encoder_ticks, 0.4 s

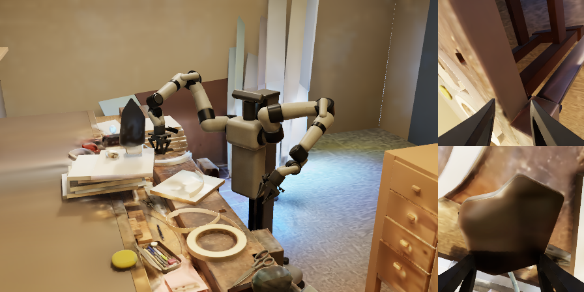R joints -12 138 17 -128 -15 -68 -25, 380 -280 170, 5 2 -100, -1 100 2, 55. L joints -70 118 -82 -129 -39 -25 -9, 349 321 98, 60 -27 -76, -49 62 -61, 34. Torso joints 482. Base. Camera 1641 1256 913, -70 -63 -34, -67 74 0
1911,3616,2247,590,1874,1272,1759,55,1256,3386,1112,577,1601,1764,1940,34,482,0,0,2048

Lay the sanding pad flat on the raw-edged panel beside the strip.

1962,3690,2372,609,1958,1269,1761,14,1256,3386,1112,577,1601,1764,1940,35,482,0,0,2048
